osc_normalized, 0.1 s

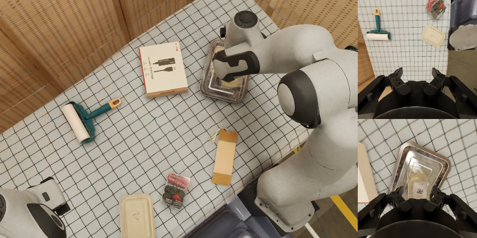R 472 -389 65, 1 -2 -100, -46 -89 1, 85. L 325 373 312, 0 0 -100, -100 2 0, 85. Camera 121 96 1275, 23 -16 -96, -57 -82 0

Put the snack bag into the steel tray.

[0.001, -0.001, 0.089, 0.000, 0.000, 0.000, -1.00, 0.000, 0.000, 0.000, 0.000, 0.000, 0.000, -1.00]
